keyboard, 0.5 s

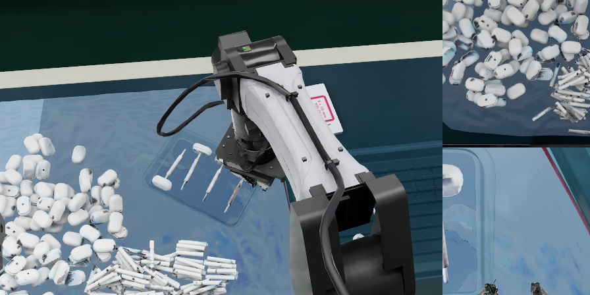R 59 727 372, 10 99 -6, 89 -12 -43, 17. L -260 493 196, -4 90 44, 100 -1 9, 94. Camera 805, 0 86 51, 100 0 0

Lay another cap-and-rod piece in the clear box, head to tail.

R> d54 r3 s18 i3 q12 j1
